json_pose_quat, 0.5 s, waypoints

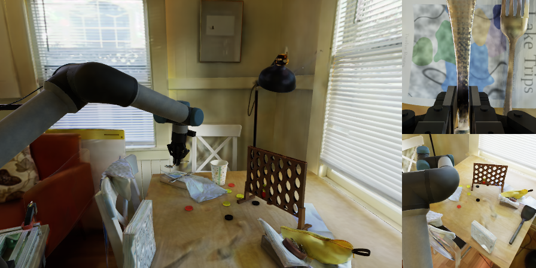R 614 544 114, -10 7 -99, 53 -84 -11, 10. Camera 278 -531 501, 39 89 -21, 92 -40 0
{"arm": {"position": [0.614, 0.544, 0.114], "rotation": [0.048, -0.958, -0.279, 0.040], "gripper": 0.010}}

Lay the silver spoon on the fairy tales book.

{"arm": {"position": [0.613, 0.544, 0.079], "rotation": [0.047, -0.959, -0.278, 0.042], "gripper": 0.000}}
